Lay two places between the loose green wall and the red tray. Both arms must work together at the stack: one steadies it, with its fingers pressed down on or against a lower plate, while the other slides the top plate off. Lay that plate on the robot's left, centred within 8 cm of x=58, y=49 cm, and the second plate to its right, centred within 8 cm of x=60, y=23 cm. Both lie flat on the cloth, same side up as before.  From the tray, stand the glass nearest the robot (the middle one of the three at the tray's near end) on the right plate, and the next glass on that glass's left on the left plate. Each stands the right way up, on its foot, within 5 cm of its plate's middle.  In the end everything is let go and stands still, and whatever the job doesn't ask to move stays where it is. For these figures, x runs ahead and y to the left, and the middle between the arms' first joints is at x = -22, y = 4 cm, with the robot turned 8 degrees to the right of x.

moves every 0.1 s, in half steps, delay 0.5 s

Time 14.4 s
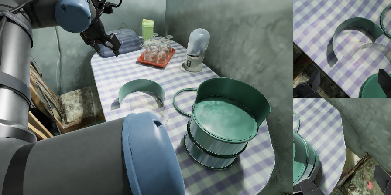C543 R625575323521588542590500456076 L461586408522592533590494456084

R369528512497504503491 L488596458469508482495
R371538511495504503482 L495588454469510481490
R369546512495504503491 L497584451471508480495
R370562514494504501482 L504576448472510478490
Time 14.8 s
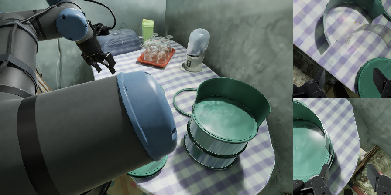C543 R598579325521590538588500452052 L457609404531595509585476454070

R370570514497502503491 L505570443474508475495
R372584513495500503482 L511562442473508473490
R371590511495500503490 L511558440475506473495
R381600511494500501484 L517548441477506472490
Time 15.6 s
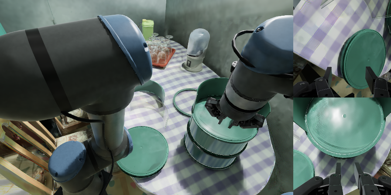C543 R551600330519593532586500449014 L457638385555579472568438461050

R456622506 L520554471492500485500
R474626504 L518564481496500493500
R482628504 L517566486
R490626502 L514552491
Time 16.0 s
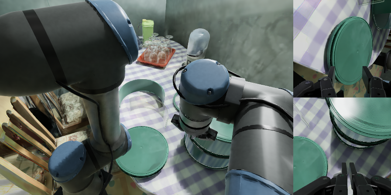C543 R533619332518594530586500449001 L460645375566563460555423468041

R490622502 L511536493
R492592502 L505516497
R496564501 L503506497
R498528500
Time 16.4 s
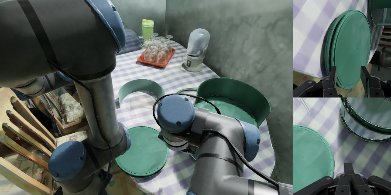C543 R527642333518594530586500449000 L464656370570558458549418471040

R500512500
hold
hold
R498506500 L503504497
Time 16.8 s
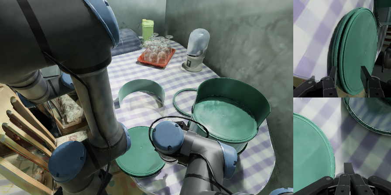C543 R525660333518594530586500449000 L465661370570557458549418471040

R496512501 L507508494
R495522503 L510516491
R493526504 L512518489
R493526504 L514520489
R492526502 L514516489
R492520502 L512512491
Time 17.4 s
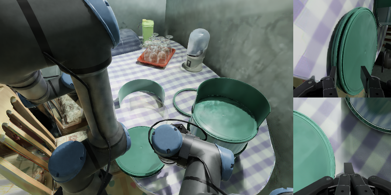C543 R525662333518594530586500449000 L466661369570557458549418471040

R493516504 L510508491
R491506506 L509504494
R486502509 L507502496
R484500510 L504500499
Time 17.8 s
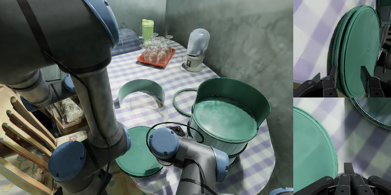C543 R524667334518594530586500449000 L468664367570557458549418471040

R482500510 L504500499
R482500510
R480500513
R482500512 L501500498
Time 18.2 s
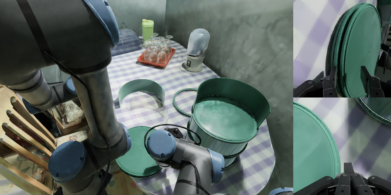C543 R522669335518594530586500449000 L469665366570557458549418471040

R480500513
R486500509 L502500500499500496494
R491504506 L500498500497500495494
R499504502 L498496500493500489481
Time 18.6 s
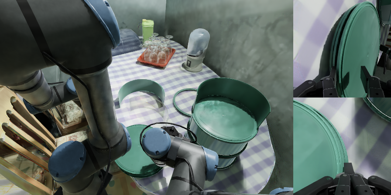C543 R519669337518594530586499449000 L470665366570557458549418471040

R500506500 L498494500491500486487
R502504500 L497492503490500482476
R504506499 L497492503490500482486
R502504500 L491490504490500482481
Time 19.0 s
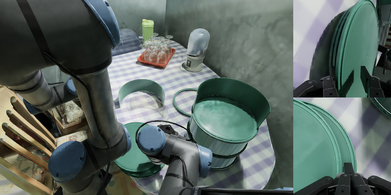C543 R516669338518594530586499449000 L470665365571556458548417471034

L487488507490500482483
L482482510489500480482
L480480511489500480483
L475478516491500479485
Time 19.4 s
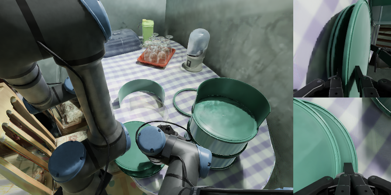C543 R516669338518594530586500449000 L470664365576546454539411477020

L472478519495500479486
L468478530503500477488
R500500500 L466478539507500476489
R505488497 L462478550515498474489
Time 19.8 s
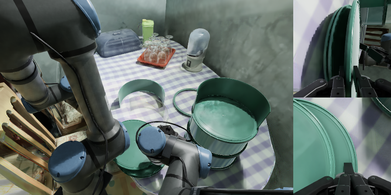C543 R516670338518594530586500449000 L467661367581532452528405484014

R509476494 L460476557518498473489
R527470483 L459476561524496472490
R541474474 L459478561525498474490
R543482474 L468484546518496479490
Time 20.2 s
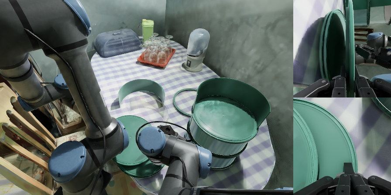C543 R516670338518594530586500449000 L462657372585520452514402484011

R530486481 L479490532513498487490
R514494491 L491494514504498493490
R505496497 L496498507
hold
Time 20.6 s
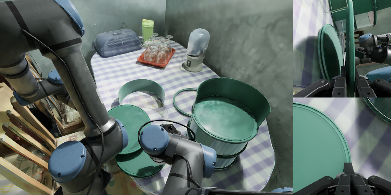C543 R520666336518594530586499449000 L455653381588513455500404473011

hold
hold
L492480527499492506490
L486458555498484511490
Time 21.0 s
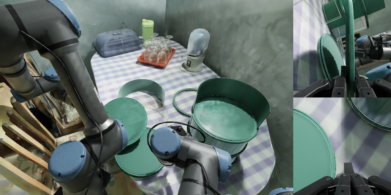C543 R525664333518594530586499449000 L452651387590508457492406466011

L477424587497474515490
L474408600498470517490
L472404609498466517490
L472410611496466517490
L474428617491468514490
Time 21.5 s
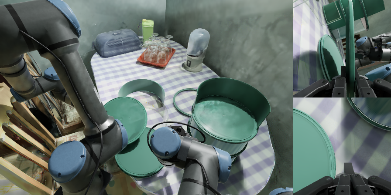C543 R525664333518594530586499449000 L451649389591510459495406466011

L475442623489472513490
L480470634486474509490
L482486644485476508490
L486504651483476506490
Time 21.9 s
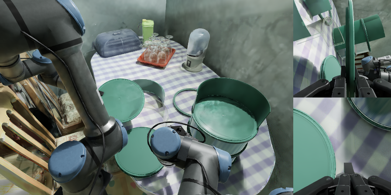C543 R525664333518594530586499449000 L446634408595519477511406468011

L490510654483476506490
L496520653484476504490
L501526654486476503490
L504534651486476503490
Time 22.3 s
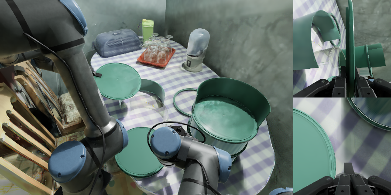C543 R525664333518594530586500449000 L441624434596526494524405480011

L508540650486476501490
L516548638490480500490
L519552627491482498490
L520572594494488501490
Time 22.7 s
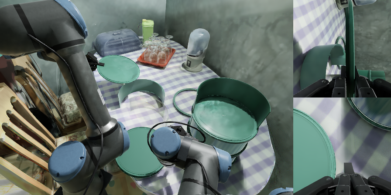C543 R525664333518594530586500449000 L440627463596529506529405493011

L517588572497492503490
L513596540497498505490
L511590528497500505490
L505570511497500507490
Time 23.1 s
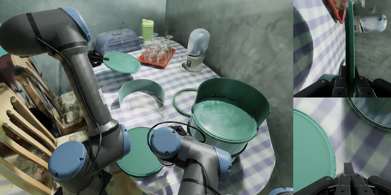C543 R525664333518594530586500449000 L442636488594530517530405504011

L503556503498502509490
L503544495497502515514
L503542495494502520505
L501540496493500524516
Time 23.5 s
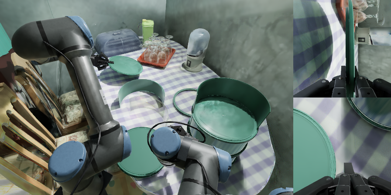C543 R525664333518594530586500449000 L445650498593532520531405507011

L498534500495500524509
L488528501497498521517
L479522499498498517508
L464510494498498511506
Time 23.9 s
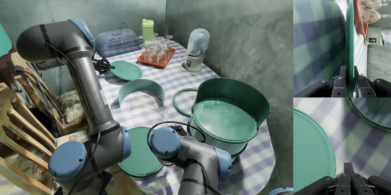C543 R525664333518594530586500449000 L445661499589541518540409508019

L455504492
L453490490
L457482491
L470480493
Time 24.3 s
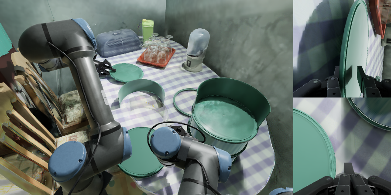C543 R525664333518594530586500449000 L444666499584552517551415511032

L481480496
L492486500
L496492501
hold
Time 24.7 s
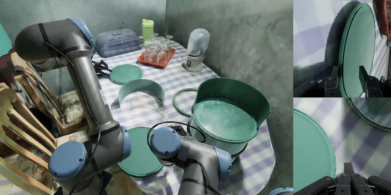C543 R525664333518594530586500449000 L436667497582555517553416512035

hold
hold
L482472486
L465444473
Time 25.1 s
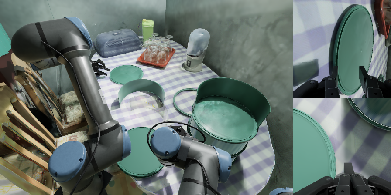C543 R525664333518594530586500449000 L433664497582555518553416512035

L451418446500502500500
L451414429
L464436397499510504500
L478462380499514506500
L495486362499520506500
L502490356499520504500
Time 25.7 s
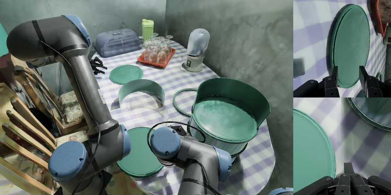C543 R525664333518594530586500449000 L429658493582555517553416512035

L511492352499522504500
L514492349499524502500
L525494351500524502500
L532496353500524500500
